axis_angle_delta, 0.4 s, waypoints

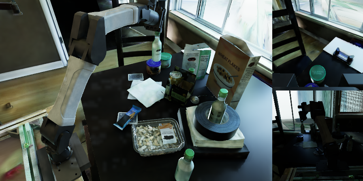R 594 267 275, 79 43 -43, 47 -88 0, 23. Camera 56 -397 634, 39 64 -66, 84 -54 -2

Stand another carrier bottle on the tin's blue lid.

position: 1.9 4.6 -2.2; rotation: -0.15 0.17 -0.97 1.1; gripper: 0.0
